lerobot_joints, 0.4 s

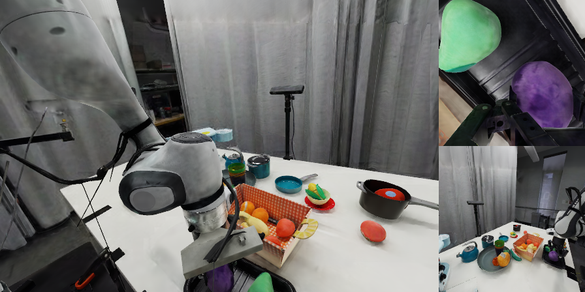R joints -14 14 -14 -151 15 165 -98, 359 -217 51, 0 0 -100, -84 55 0, 58. Camera 174 -465 474, 68 66 -32, 65 -74 -14
{"j1.pos": -14.1, "j2.pos": 14.2, "j3.pos": -14.1, "j4.pos": -151.1, "j5.pos": 14.5, "j6.pos": 164.8, "j7.pos": -98.3, "grip.pos": 66}

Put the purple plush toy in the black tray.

{"j1.pos": -15.7, "j2.pos": 15.9, "j3.pos": -12.5, "j4.pos": -149.5, "j5.pos": 15.9, "j6.pos": 164.7, "j7.pos": -99.8, "grip.pos": 21}
